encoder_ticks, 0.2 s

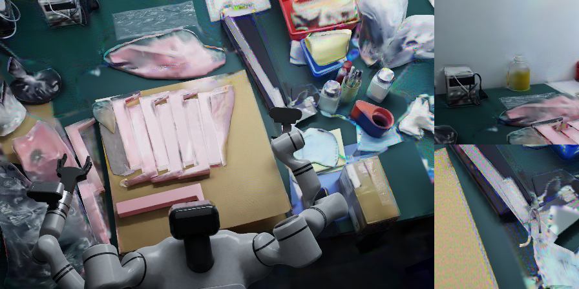R joints 27 100 -87 -91 -158 -87 210, 447 -338 126, 45 -14 -88, -28 -96 0, 9. L joints 12 -120 57 102 100 57 -121, 424 333 246, 93 -24 -28, -25 -97 -1, 66. Camera -353 13 1809, 44 -7 -90, -15 -99 0
2359,3183,1059,1015,256,1057,4442,9,2180,685,2701,3210,3181,2699,668,66

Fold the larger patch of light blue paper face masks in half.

2360,3182,1060,1017,256,1055,4442,0,2180,685,2701,3210,3181,2699,668,66
